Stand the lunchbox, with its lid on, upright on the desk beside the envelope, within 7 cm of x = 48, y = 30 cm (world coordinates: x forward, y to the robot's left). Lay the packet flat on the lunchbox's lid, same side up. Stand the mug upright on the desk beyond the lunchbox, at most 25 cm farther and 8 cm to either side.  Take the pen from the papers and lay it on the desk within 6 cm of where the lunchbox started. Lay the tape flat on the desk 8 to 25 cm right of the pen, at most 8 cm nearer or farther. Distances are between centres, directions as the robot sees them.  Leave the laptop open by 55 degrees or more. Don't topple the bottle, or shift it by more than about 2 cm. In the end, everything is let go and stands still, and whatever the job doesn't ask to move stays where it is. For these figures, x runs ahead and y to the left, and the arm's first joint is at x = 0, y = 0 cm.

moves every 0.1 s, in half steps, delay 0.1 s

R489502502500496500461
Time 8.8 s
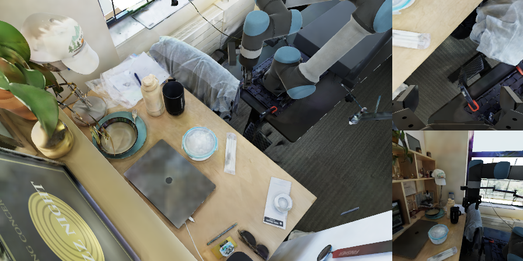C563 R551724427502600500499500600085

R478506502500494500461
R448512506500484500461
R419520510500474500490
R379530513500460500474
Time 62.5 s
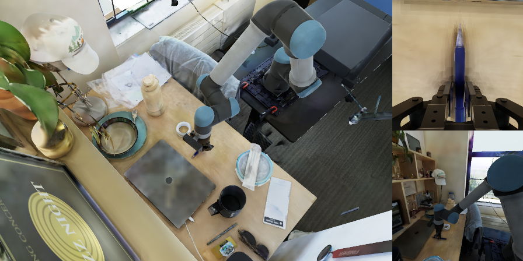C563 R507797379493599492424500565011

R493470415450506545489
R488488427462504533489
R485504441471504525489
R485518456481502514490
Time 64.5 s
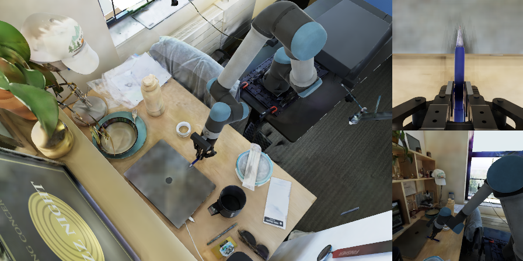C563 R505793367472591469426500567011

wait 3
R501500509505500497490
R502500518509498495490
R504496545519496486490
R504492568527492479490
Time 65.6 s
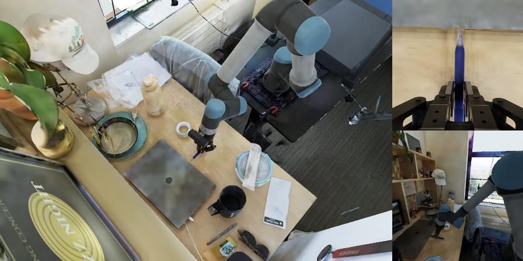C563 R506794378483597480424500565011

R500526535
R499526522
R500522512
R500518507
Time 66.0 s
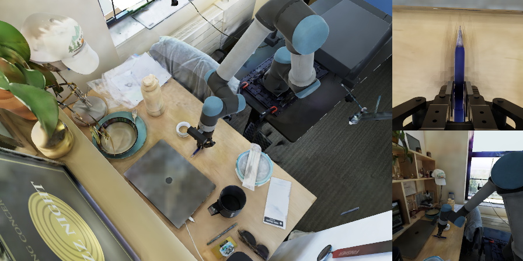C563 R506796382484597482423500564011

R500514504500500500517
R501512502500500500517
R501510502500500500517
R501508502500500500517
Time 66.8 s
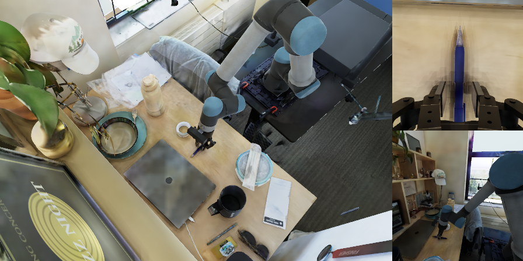C563 R506798383484597482423499564028

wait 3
R500488500
R500478500
R500456496
R498436489497500502500
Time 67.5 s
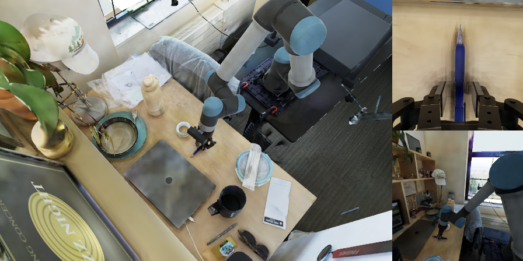C563 R506797383485597482423500564028

R499442468493502507500
R503452447486504511500
R502474426482506516472
R501494413478506518472
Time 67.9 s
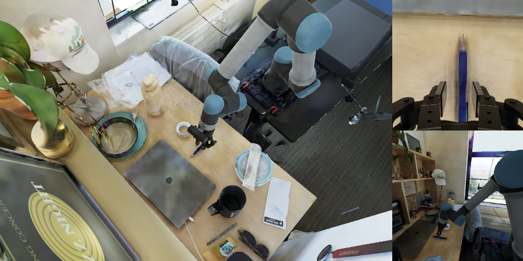C563 R506791379482596479424500565028

R498510419480506517472
R495520430483504515490
R491528442488502512485
R486532454489502509500
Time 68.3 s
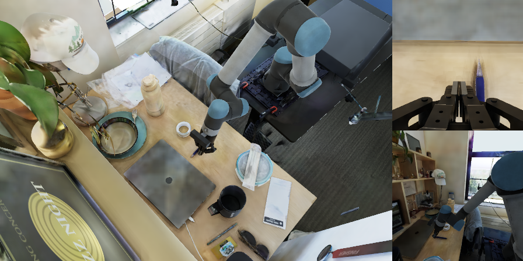C563 R506793370475593472426500567001

R484530463493500507500
R484528470494500506500
R489520478
R492512484
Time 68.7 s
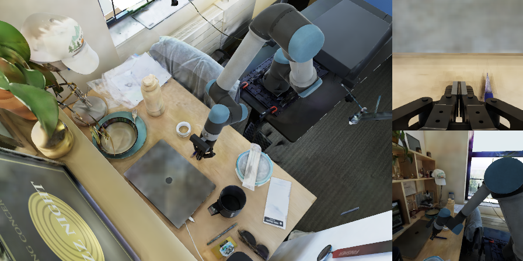C563 R504797367472591470426500567001

R495506489
R498502492
R499500494
R500498496
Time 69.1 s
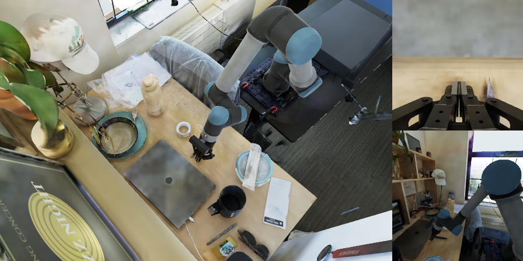C563 R503798366472591469426500567001

R500498496
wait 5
R495502496
R488504488
R486504485
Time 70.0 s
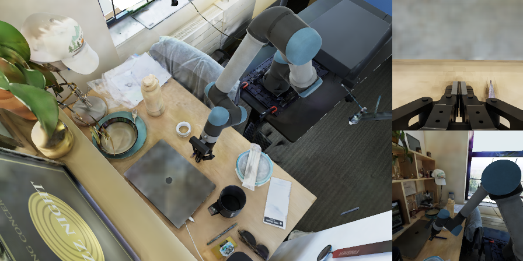C563 R503797365471591469426500567001

R482504483
R485502483
R486502485
R490502487
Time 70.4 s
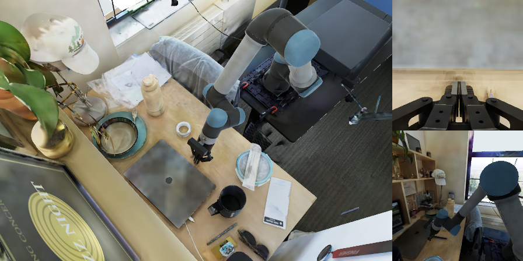C563 R501798363471591469426499567001

R492502491
R493502493
R494502494
R495502496
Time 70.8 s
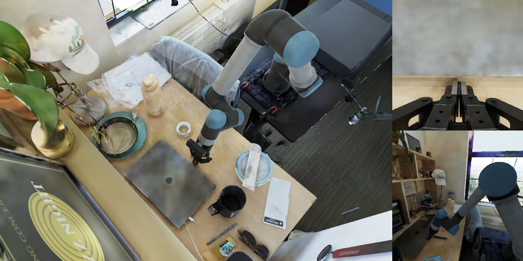C563 R500798361471591469426499567001

R496502498
R498498497
R498494497
R498486497
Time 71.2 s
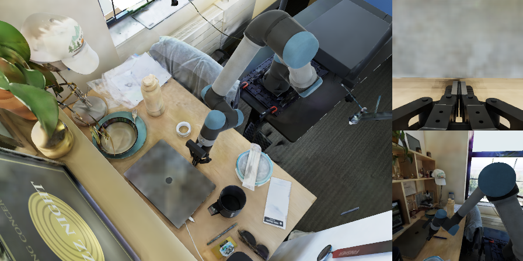C563 R500798361472591469426500567001

R498478497
R495468496
R495458496
R494448494
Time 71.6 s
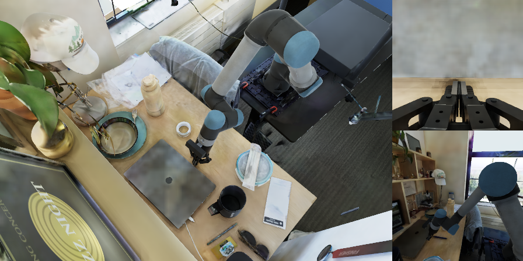C563 R500797361472591470426500567001

R493440493
R492436491
R490434492
R489438490
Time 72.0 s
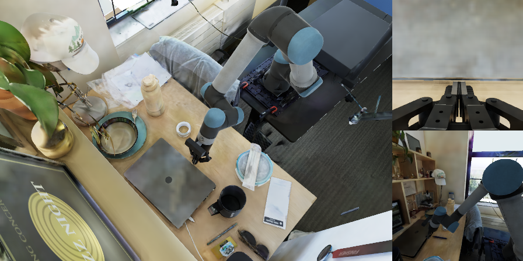C563 R499792361473591470426500567001

R489442490
R489450490
R490458492
R492466491
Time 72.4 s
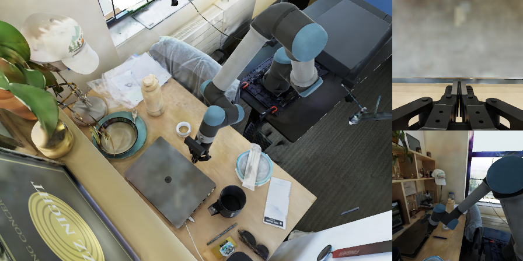C563 R499787360473592470426500567001

R493472493
R494476494
R494478494
R494480494
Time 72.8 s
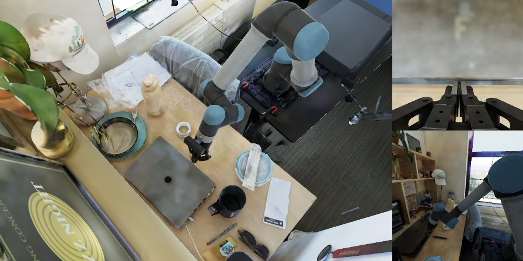C563 R499786360473591470426500567001

R494482494
R494482494
R494484494
R497488499495502503499
R502492503495502503499
R504504507487502510499
R507516507482500516499
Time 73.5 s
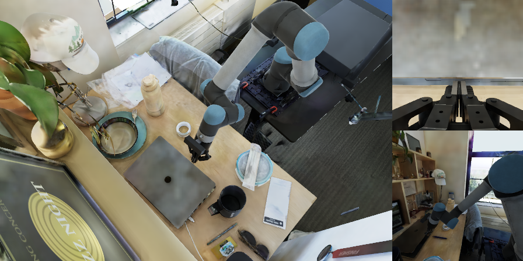C563 R499786360472591469426500567001

R503530505474500523499
R498540501468500529499
R490536492467500530499
R484528486467500530499
